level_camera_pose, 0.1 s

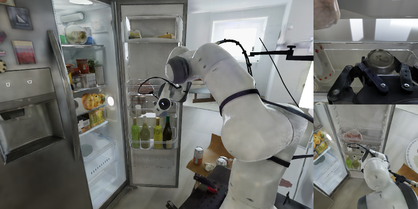R 53 388 1187, 2 29 96, 100 1 -2, 67. Camera 1384, 0 32 95, 100 0 0
R513597547502529596600501498067

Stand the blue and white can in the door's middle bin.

R512598548501530595600501499027
